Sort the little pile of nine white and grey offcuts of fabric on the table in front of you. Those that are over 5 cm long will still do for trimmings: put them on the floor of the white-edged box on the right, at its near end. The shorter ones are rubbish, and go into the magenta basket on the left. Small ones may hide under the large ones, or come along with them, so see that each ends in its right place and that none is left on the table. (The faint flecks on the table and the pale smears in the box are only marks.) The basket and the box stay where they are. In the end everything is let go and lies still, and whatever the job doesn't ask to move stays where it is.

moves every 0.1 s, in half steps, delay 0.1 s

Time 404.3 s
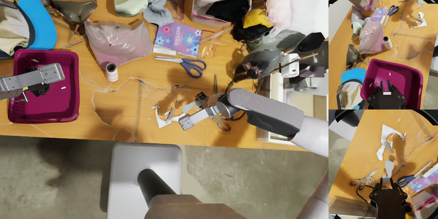C576 R587698277504598518450487585028e648599229 L446683292529588538533528410017e425608186

R621482475509542506500
R620482478508544507500e586522398
R619482476506544508500e577528393
R615484474506546511500
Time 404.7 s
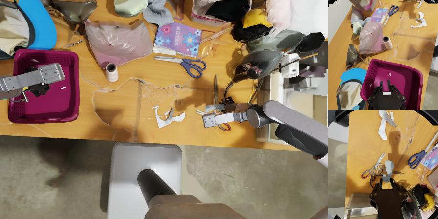C576 R611693272507597523478479595028e665601211 L446683292529588538533528410017e425608186

R615484474506548508500
R616484478506548508500
R613484478506548508500
R618488477504548509500
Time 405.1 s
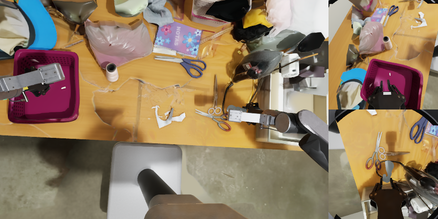C576 R634690267509597524511475596028e675604191 L446683292529588538533528410017e425608186

R618490477504548509500
R622494479503548508500
R620496478503548508500
R623498478502546506500
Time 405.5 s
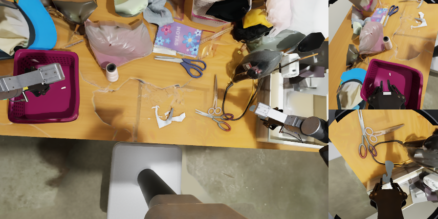C576 R657689263510597523543475587028e678608175 L446683292529588538533528410017e425608186

R625498477499546506500
R626500476498544507500
R628502474495542506500
R622524476489538506500
